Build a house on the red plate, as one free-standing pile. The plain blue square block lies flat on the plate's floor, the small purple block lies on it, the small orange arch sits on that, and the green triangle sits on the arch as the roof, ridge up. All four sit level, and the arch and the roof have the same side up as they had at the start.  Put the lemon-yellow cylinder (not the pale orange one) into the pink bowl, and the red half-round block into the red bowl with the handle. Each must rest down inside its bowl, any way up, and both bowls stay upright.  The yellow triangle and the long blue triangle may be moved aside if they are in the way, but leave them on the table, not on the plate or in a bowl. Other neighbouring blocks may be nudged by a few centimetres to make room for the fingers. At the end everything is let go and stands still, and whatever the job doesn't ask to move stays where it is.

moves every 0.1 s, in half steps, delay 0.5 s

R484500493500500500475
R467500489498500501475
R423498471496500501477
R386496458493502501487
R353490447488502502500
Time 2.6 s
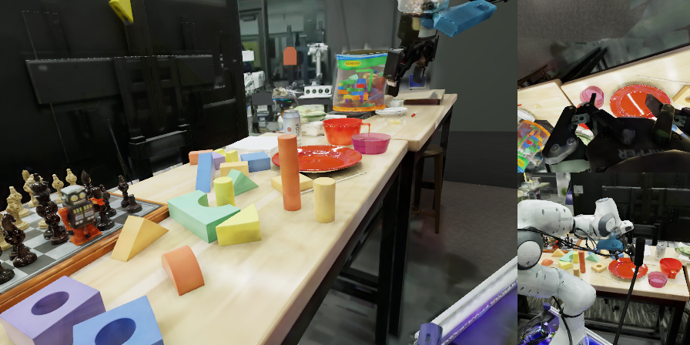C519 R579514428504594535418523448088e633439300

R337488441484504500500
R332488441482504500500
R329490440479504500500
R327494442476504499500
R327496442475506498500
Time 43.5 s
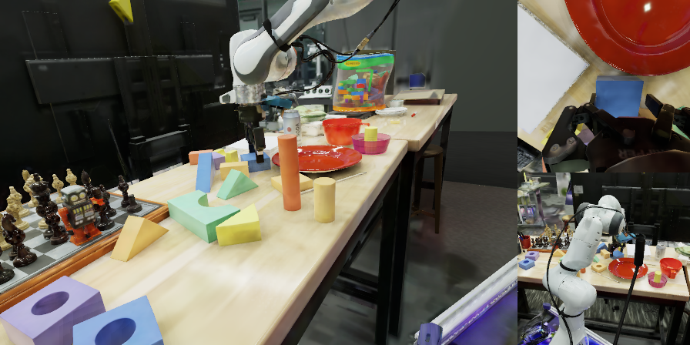C519 R489560460502600499523498403088e577452392

R491514508503502503460
R492512506501502502460
R494510505501502502460
R494510505501502502460
R494510505501502502460
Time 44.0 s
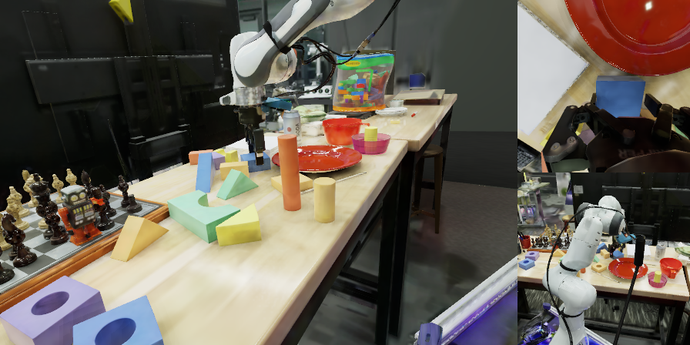C519 R489561460501600499523499403081e577452393

R494510505
R495508504
R495508504
R495508504
R495508504
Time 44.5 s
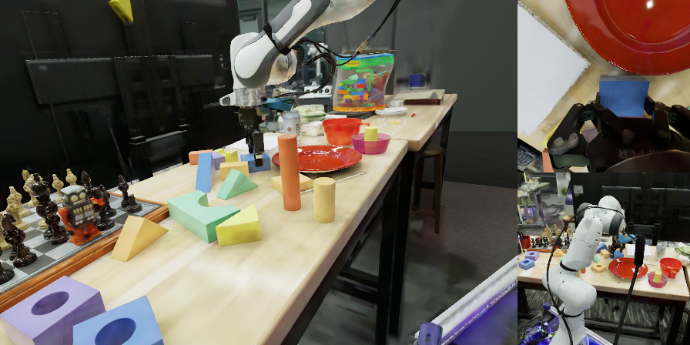C519 R489561461501600500523499403073e577452393

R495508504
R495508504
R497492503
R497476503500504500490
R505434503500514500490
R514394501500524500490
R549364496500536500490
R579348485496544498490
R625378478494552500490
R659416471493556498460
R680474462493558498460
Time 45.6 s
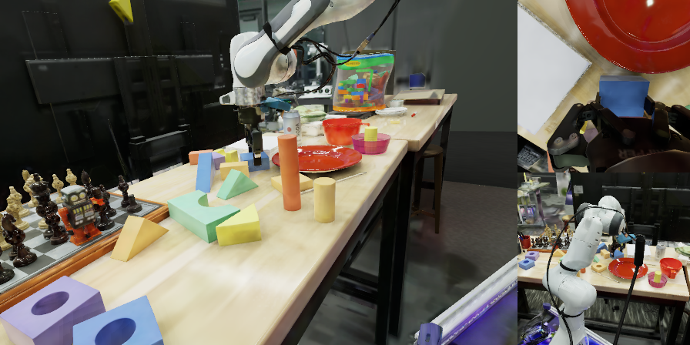C519 R488559462500600501519501402073e577451392

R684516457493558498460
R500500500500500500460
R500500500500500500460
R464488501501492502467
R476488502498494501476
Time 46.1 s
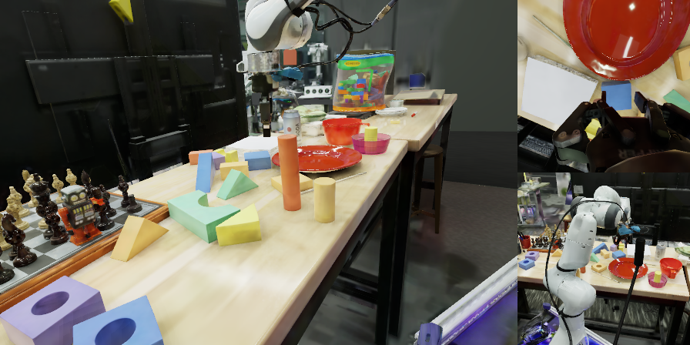C519 R502540465499600502489502401052e585441384

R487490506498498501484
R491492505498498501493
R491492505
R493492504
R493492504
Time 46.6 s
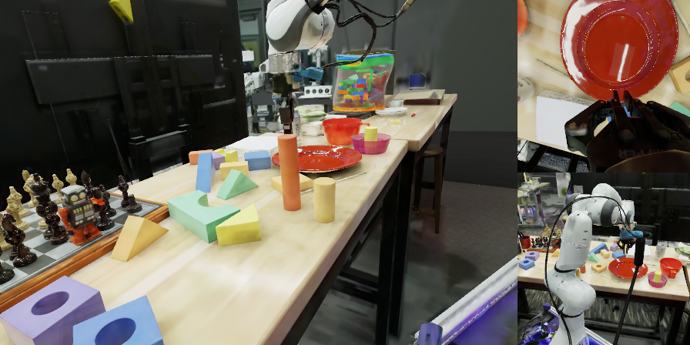C519 R514542464501600502477502403012e590436379

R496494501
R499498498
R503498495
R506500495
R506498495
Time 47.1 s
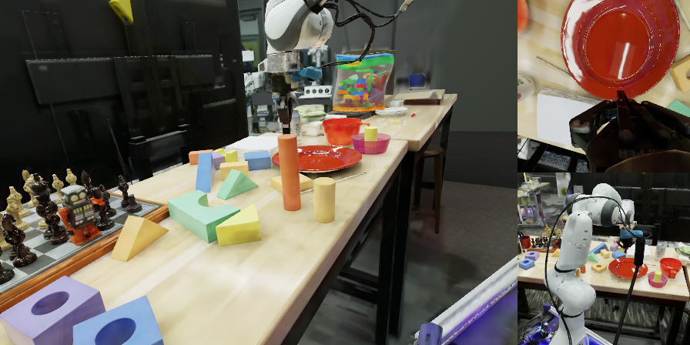C519 R513541465500600502477502403001e590436379

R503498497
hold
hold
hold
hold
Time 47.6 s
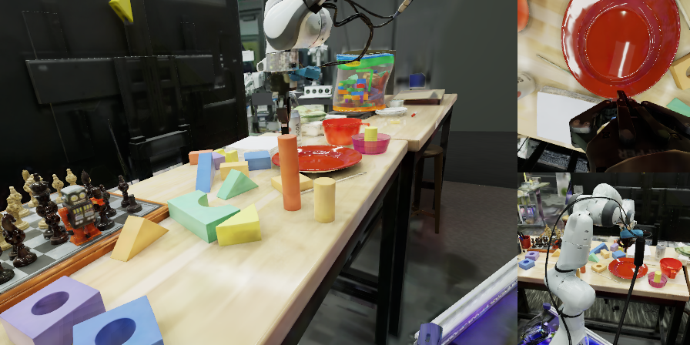C519 R512541465500600502478502402001e589437380

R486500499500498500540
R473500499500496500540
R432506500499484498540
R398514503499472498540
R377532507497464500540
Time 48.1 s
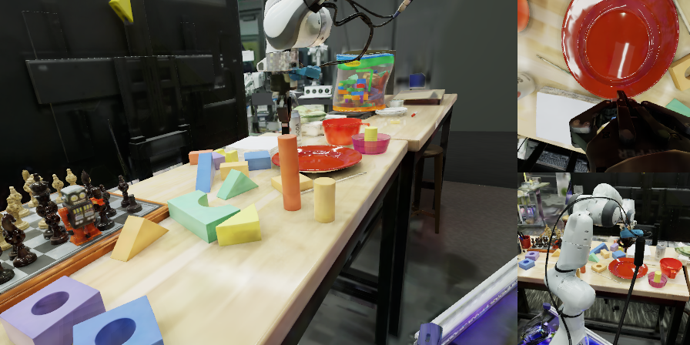C519 R512541465500600501478501402001e589437380

R372552509497462500540
R399564514497468500540
R428570517499474498540
R458560515499484498534
R476546512502490499525
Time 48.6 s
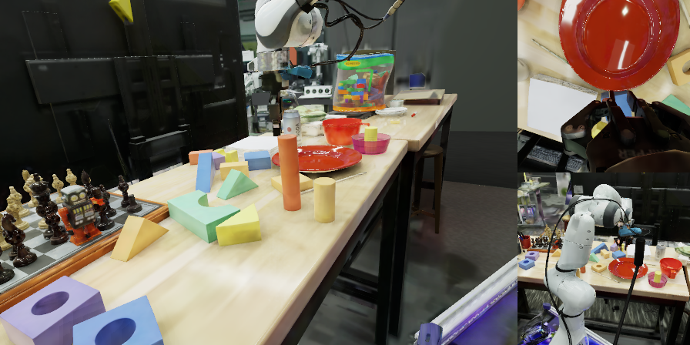C519 R504540463500600501487501401033e586440383

R485528510503494500517
R488518508503496500508
R490510506
R490508506
R490506503
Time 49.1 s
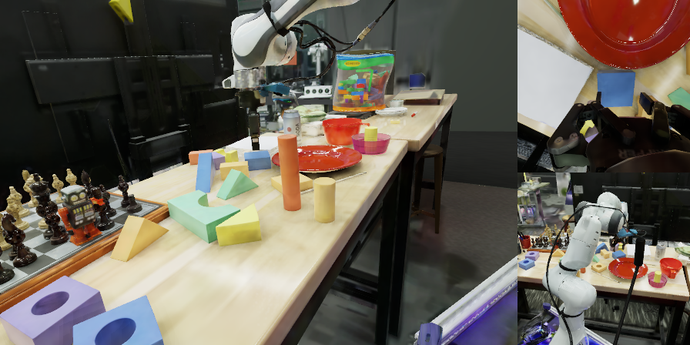C519 R489551464500600498504498400076e578450391

R490506503
R490506503
R490506503
R493506504
R493506504
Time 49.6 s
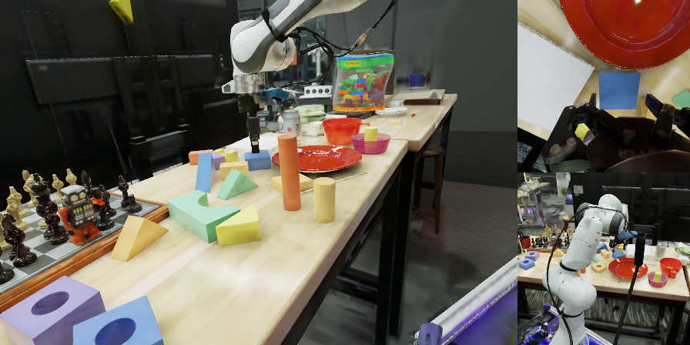C519 R489553464500600497506497400088e577452393

R497504505
R500502506
R501500504
hold
hold
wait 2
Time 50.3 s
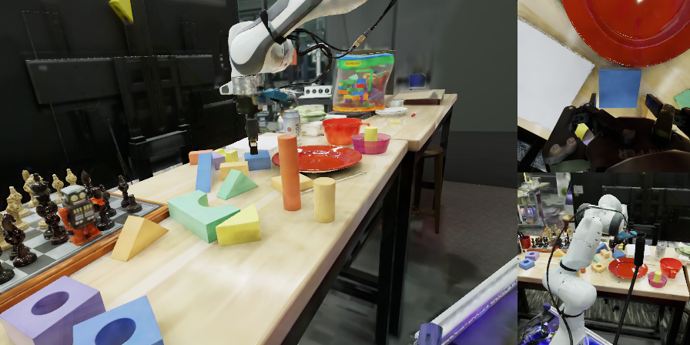C519 R487554464500600498507498400088e576452393

R502510499
R503522497503502500500
R502532499
R502536496
R502534496
R503528497
R503524497
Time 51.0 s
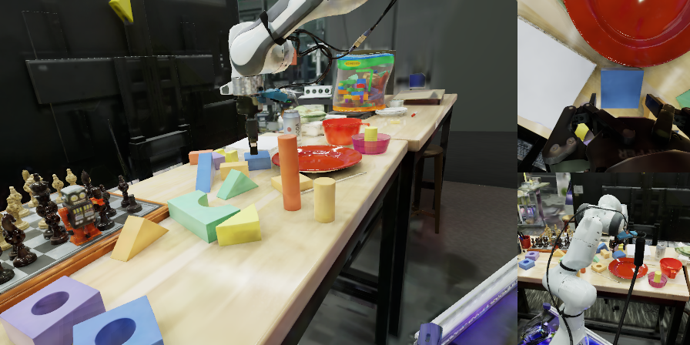C519 R487555465500600499507499400088e576453393

R505522496
R505518496
R505514496
R506508495
R506506495
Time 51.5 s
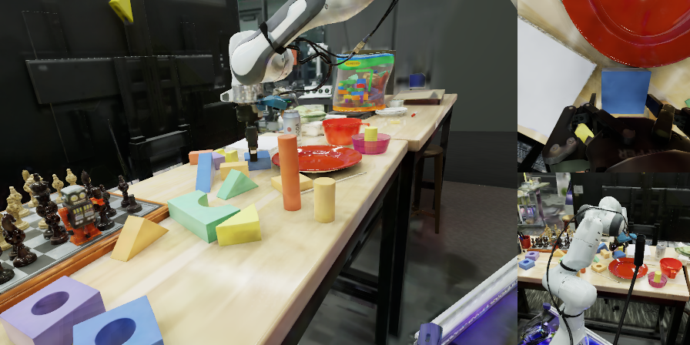C519 R487560465499600500507500400088e575454394

R506504492
R508504491502500499460
R508502491500500497460
R509500492499500498460
R509498492500500500460
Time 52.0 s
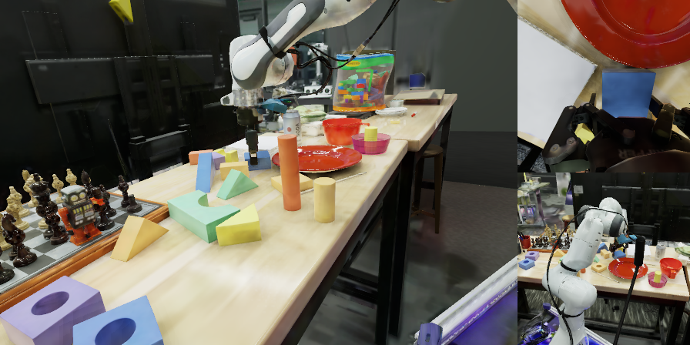C519 R487562466499600500507500400088e574455394

R509498492500500500460
R509498492500500500460
R509498492499500498460
R509498492
R509498492
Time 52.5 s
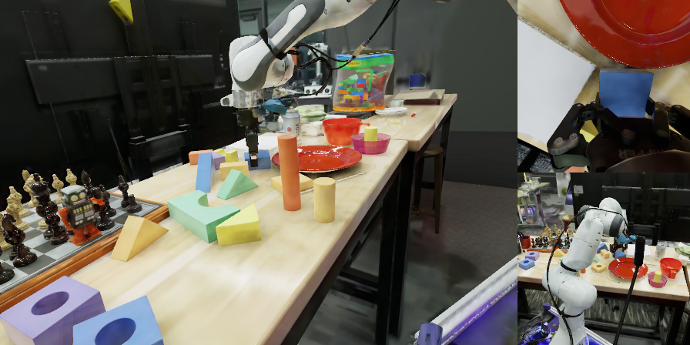C519 R487563465500600500507500400073e574455394

R508498494
R507498496
R506498498
hold
hold
hold
